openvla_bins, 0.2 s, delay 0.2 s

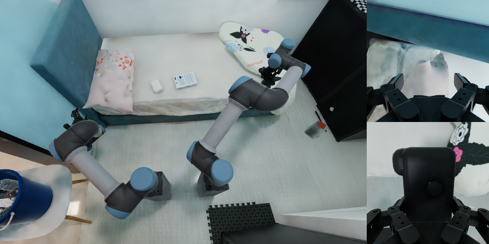R 639 -344 1267, 2 46 89, 100 -2 -1, 71. L -802 -74 1328, -13 -73 67, -31 -61 -73, 85. Camera 1231, -1 -46 -89

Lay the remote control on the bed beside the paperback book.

86 121 159 128 123 116 94 128 128 128 128 128 128 255
